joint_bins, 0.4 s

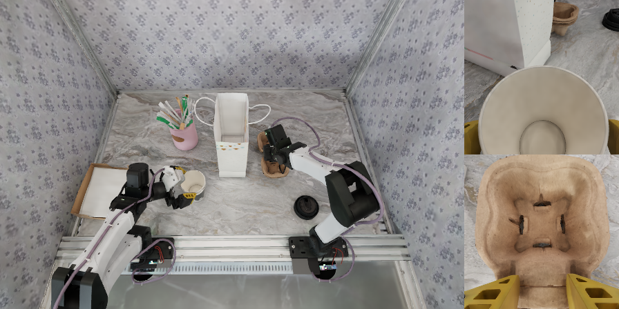R joints 26 92 52 -18 12 18, 356 -170 67, 55 4 -83, 9 -100 1, 33. L joints -10 42 17 -14 48 31, 193 149 123, 39 -81 -43, -90 -44 1, 85. Camera -166 -11 952, 50 1 -87, 0 -100 -1

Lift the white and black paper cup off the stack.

128 121 138 112 126 129 87 128 123 144 108 128 128 225
